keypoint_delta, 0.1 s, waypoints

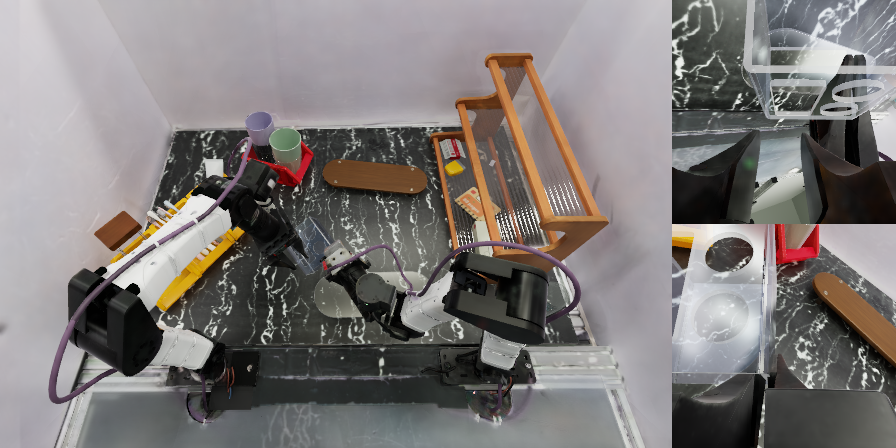R -17 739 374, -50 5 86, 79 -38 48, 4. L -101 696 332, 39 92 7, 79 -37 50, 29. Camera 849, -2 86 51, 100 2 0

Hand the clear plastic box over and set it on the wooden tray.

R499493502502492502495497498 L482479496493503507485503502
